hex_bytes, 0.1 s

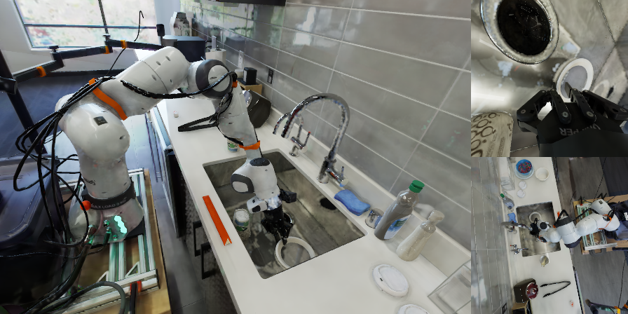R 227 779 562, 34 90 -27, 71 -43 -56, 29. Camera 803, 3 57 82, 100 -6 0

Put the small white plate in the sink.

800800800800800800AE1
